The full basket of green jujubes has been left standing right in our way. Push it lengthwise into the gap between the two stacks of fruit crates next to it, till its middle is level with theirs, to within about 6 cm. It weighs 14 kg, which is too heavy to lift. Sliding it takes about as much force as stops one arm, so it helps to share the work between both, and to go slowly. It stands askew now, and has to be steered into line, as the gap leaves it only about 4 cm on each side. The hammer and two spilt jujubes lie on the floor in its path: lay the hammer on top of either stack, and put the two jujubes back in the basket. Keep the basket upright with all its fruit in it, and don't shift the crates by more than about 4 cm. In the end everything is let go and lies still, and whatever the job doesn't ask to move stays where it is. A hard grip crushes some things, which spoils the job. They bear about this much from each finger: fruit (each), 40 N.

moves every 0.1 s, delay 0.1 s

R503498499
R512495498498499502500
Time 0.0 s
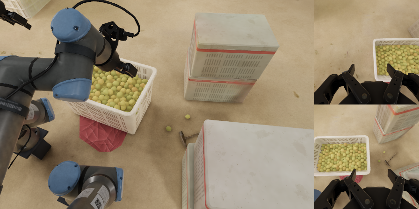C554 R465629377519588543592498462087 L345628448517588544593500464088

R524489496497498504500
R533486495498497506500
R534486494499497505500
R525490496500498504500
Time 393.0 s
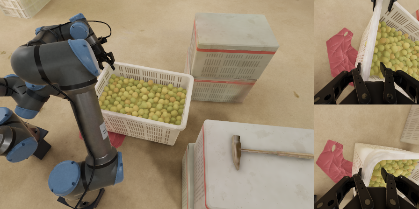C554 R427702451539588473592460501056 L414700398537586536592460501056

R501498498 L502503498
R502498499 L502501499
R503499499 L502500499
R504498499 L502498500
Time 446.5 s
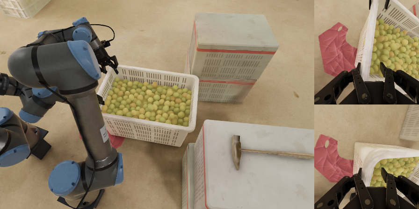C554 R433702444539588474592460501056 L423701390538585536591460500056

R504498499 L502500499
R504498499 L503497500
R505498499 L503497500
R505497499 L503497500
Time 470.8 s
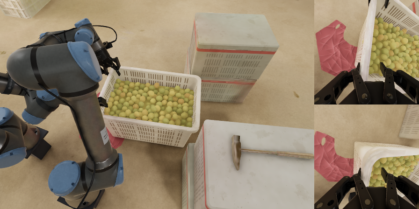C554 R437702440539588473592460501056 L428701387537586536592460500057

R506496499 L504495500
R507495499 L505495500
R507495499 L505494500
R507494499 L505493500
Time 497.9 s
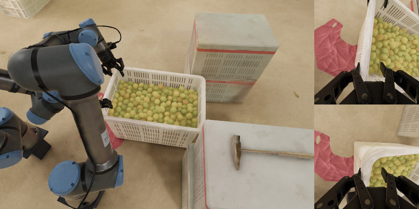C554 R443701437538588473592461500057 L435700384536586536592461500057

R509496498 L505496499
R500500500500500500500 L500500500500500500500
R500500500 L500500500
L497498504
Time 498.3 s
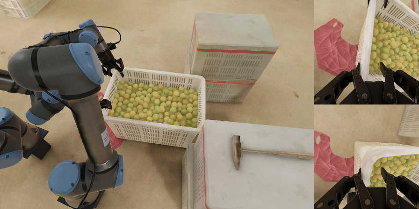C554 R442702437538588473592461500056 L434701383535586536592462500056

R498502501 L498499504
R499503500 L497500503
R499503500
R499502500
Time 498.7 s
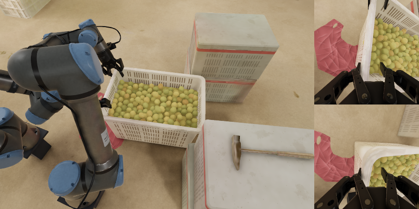C554 R442702438538589473592461500056 L433700384536586536592461500056

R499502500
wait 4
R501500500500500499500 L500501500
R502499500 L501502499500500498500
R503498500 L501503499
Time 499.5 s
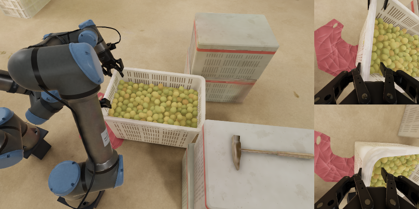C554 R442702438538588473592460500056 L433700384536586536592461500056

R502498500 L501504499
R503498500 L502502500
R503498500 L503500500
R504498500 L503497500
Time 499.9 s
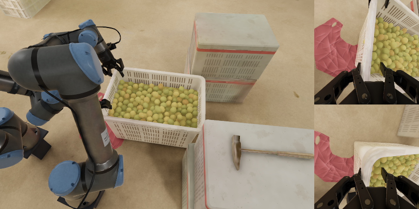C554 R442702438539588473591460500056 L434702384538585536592460500056

R505498500 L503497500
R506497500 L503497500
R507497500 L503496500
R507496500 L503497499
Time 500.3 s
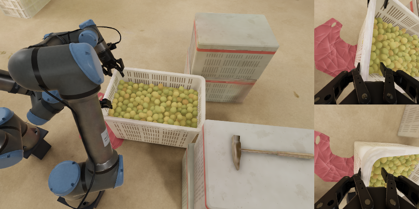C554 R442702438538588473592460500056 L434701384537586536592460500056

R507496500 L503496499
R507496500 L504496499
R507495500 L504495499
R508495500 L504495499
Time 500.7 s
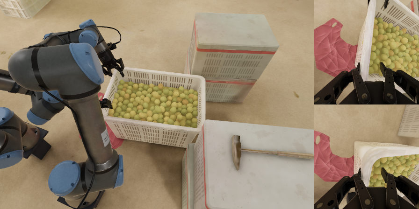C554 R442702438538588473592460500056 L434701384536586536592461501057

R508494500 L504495499
R508494500 L505494500
R509493500 L505494500
R509493499 L505493499
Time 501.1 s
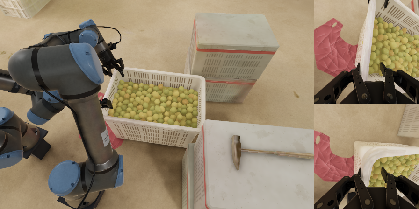C554 R442702438538588473592460500056 L434701384536586536592461501057

R509493499 L505493499
R509493499 L505493499
R509493499 L505493500
R509493499 L505493499
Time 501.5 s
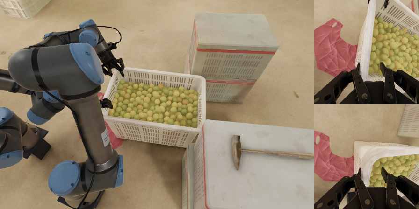C554 R443702438538588473592460500056 L435701384536586536592461501057

R509494499 L505494499
R509494499 L506494499
R509494499 L505495499
R509494499 L506495499
R509494499 L506495499
R509494499 L506495499
R500500500500500500500 L500500500500500500500
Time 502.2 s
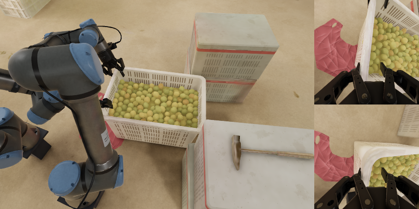C554 R443702438538588473592460500057 L434700384536586536592461501057

R500500500 L500500500
R500495502
R498499504 L498500500
R498499503
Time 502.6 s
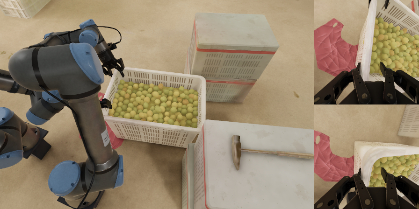C554 R443702438538588472592460500056 L434701384536586536592461501056

hold
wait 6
R501500500501500499500 L500500500500501499500
R502500499 L501501500499501498500
R503500498 L500503500
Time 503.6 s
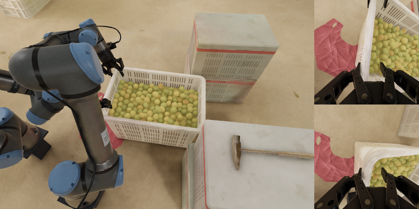C554 R442702438538588473592460500056 L434701384536586536592461500056

R502499498 L500504500
R503498499 L500502500
R503498499 L501500500
R504498499 L502498500
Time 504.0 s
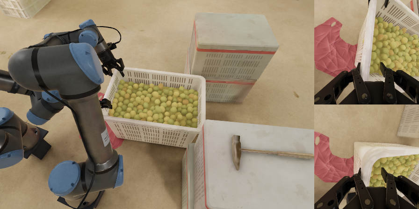C554 R443702438539588473592460500056 L434701384538586535592460500056

R505497499 L503498500
R506497499 L503498500
R507497499 L503498499
R507496499 L503497499
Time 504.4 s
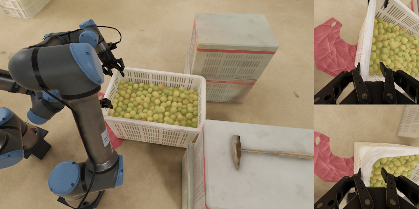C554 R443702438538588473592460500056 L435701384537586535592460500057

R507496499 L504497499
R507495499 L504496499
R508495499 L504496499
R508495499 L504495499
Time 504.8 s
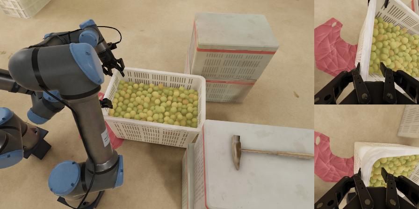C554 R443702438538588473592460500056 L435701384536586535592461501057

R508494499 L505495499
R508494499 L505494499
R509493499 L505494499
R508494499 L505494499
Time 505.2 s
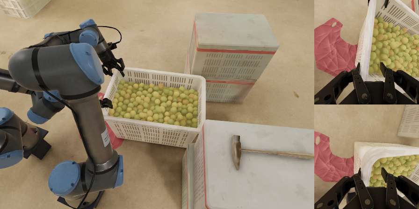C554 R443702438538588473592460500056 L435701384536586535592461501057

R509493499 L505494499
R508494499 L505495499
R508494499 L505494500
R508494499 L505494499
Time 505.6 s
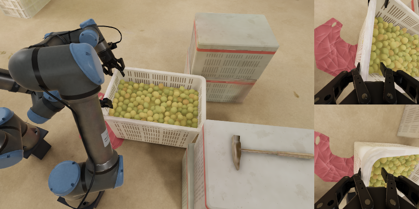C554 R443701438538588473592460500057 L435700384536586535592461501057

R508494499 L505495499
R508495499 L505495499
R508495499 L505496499
R508495498 L505496499
R509495498 L506496499
R509495498 L506496499
R509495498 L506496499
R509495498 L506496498
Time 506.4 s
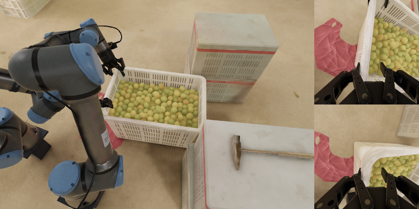C554 R443701438538589473592460500056 L435700384536586535592461501057

R509495498 L507496499
R500500500 L500500500500500500500
R500500500 L500500500
R496499503 L494499503
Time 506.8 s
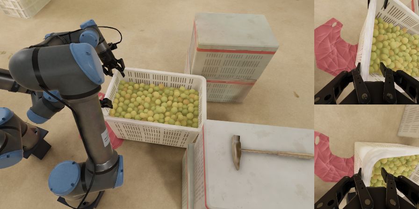C554 R443703438538588473592460500056 L435700384536586535592461501056

R498497502 L496500503
R496499502 L497501502
hold
hold
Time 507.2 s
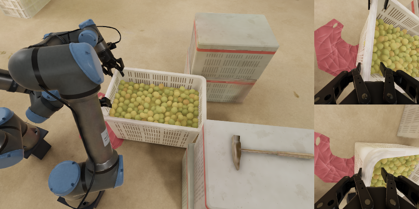C554 R442702438539588473591460500056 L434700385536586535592461501056

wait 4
R501500499 L500501499500500499500
R502500498 L501502498500501498500
R503500497 L502503498
R504499497 L502504498
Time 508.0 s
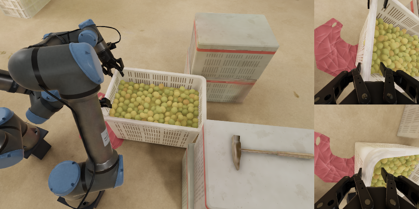C554 R442702438539588473591460500056 L434700384538586535592460500056

R504499498 L502504498
R504499498 L502504498
R504499498 L502501499
R505498498 L502499500
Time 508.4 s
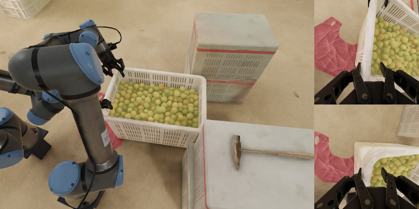C554 R443702438539588473591460500056 L435702384538586535592460500056

R504498499 L503497500
R505497499 L504497500
R506497499 L503497500
R507497499 L503497500
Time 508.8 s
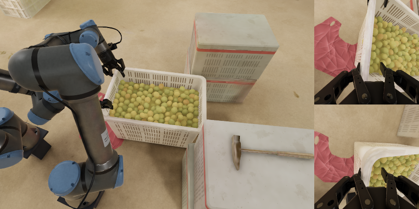C554 R444702437539588473592460500056 L436701384538586535592460500056

R507496499 L502497500
R507496499 L503496500
R507495499 L503496500
R508495499 L503496500
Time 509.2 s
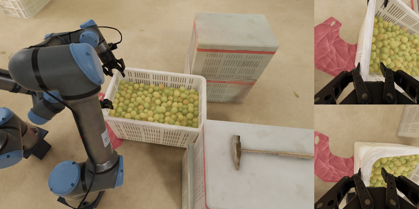C554 R444702437538588473592460500056 L436701384537586535592461500056

R508495499 L503495500
R508494499 L504495500
R509494499 L504494500
R509493499 L505494500
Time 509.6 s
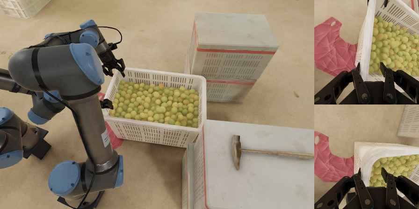C554 R444702437538588473592460500056 L436701383537586535592461500057

R509493499 L505494500
R509493499 L505494500
R509492499 L505493500
R509493499 L505493500
R509493498 L505494500
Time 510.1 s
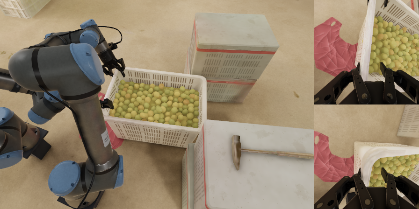C554 R444702437538588473592460500056 L436701383536586535592461500057

R509493498 L505494500
R509494498 L505495500
R509494498 L505495500
R509494498 L505495500
R509495498 L505496499
R509495498 L505496499
R510494498 L505495499
R510494498 L505495499
R510494498 L505495500
R510494498 L506495500
R510494498 L506495500
R510494498 L506495500
R500500500500500500500 L500500500500500500500
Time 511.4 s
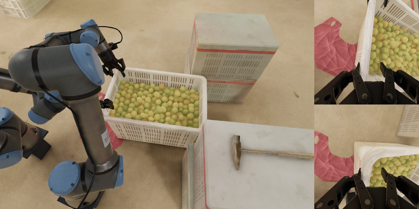C554 R444702437538588473592460500056 L436701383536587534592461500057

R500500500 L500500500
R500500500
R497498503
R495499503
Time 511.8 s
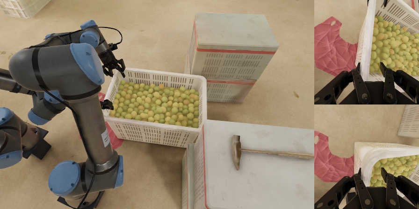C554 R444703437538588473592460500056 L436701383536586535592461500056

R496500502
R500501500
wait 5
R501499499
R502499498500500498500 L500500501500500499500
R503498497 L499501501
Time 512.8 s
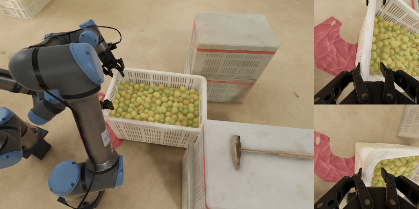C554 R443703438538588473592460500056 L436701383536586535592461500056

R503497496
R503497497 L499501501
R503497497
R503498498 L500499501
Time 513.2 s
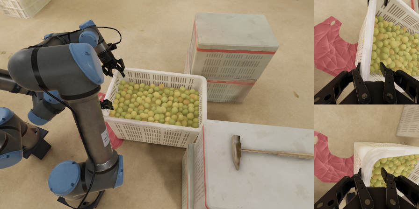C554 R444702437540588473591459500056 L436702383537586535592460500056

R503497498 L501499501
R504497498 L502498501
R505497498 L503497501
R506497498 L503497500
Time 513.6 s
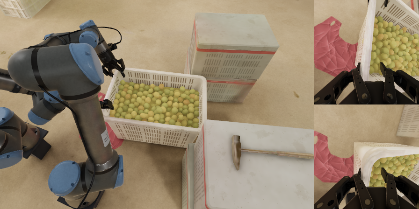C554 R444702437539588473591459500056 L436701383537586535592460500056

R507496498 L503497500
R507496498 L503497500
R507495498 L504497500
R507495498 L504496500
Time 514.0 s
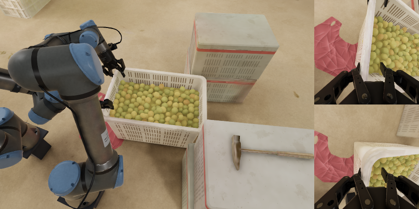C554 R444702437539588473591460500056 L436701383536587535592461500057

R508495498 L504496500
R508494498 L504495500
R508494498 L504495500
R509493498 L505494500
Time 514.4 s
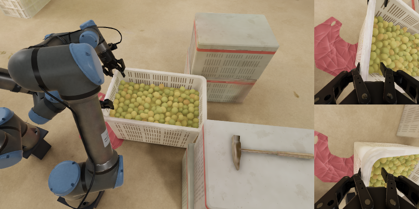C554 R444702437539588473591460500056 L436701383536587535592462501057

R509493498 L505494500
R509492498 L505493500
R509492498 L505493500
R509492498 L505493500
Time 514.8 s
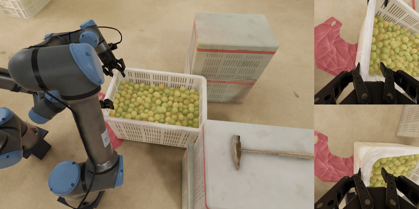C554 R444702437539588473591460500056 L436701383536587534592462501057

R509492498 L505493500
R509493498 L505494500
R509493498 L505495500
R509494498 L505495500
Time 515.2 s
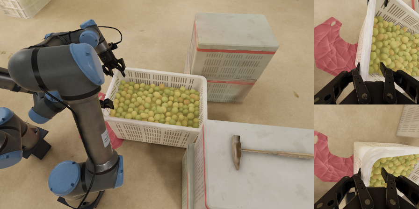C554 R444701437539588473591460500056 L437700383536587534592462501057

R509494498 L505495499
R509494498 L506495499
R510494497 L506495499
R510494498 L506495500
R508495498 L505496500
R508495498 L505496500
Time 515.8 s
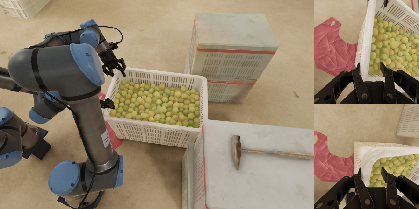C554 R445701437539588473592460500057 L437700383536587535592462501057

R509494498 L505496499
R509494498 L505495499
R509494497 L506495499
R509495498 L505496499
R509494498 L506496499
R509494498 L505495500
R509494498 L505495500
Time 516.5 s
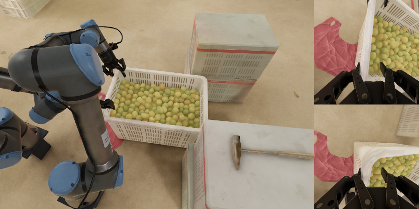C554 R445701437539588473592460500057 L437700383536587535592462501057

R509494498 L506495500
R509495498 L505496499
R509495498 L505496499
R509494497 L506496499
R510494497 L506495499
R510494498 L506495499
R510494498 L506495500
R510494498 L506495500
R509494498 L505496500
R509494498 L505496500
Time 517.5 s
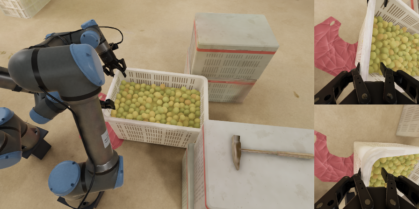C554 R446701436539588473592460500057 L438700382536587535592462501057

R509494498 L506495499
R509494497 L506496499
R509494497 L505496499
R510494498 L506495499
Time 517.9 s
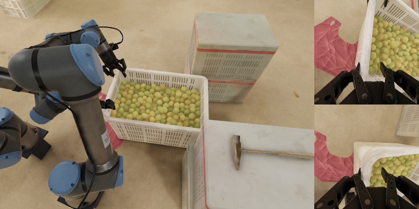C554 R446701436539588473592460500057 L438700382536587535592462501057

R509495498 L505496500
R500500500500500500500 L500500500500500500500
R500500500
L497499503
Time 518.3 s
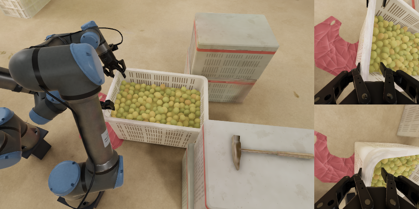C554 R445703436539588473592460500056 L437701382535587534593462501056

R498503501 L499498503
L499499503
hold
hold
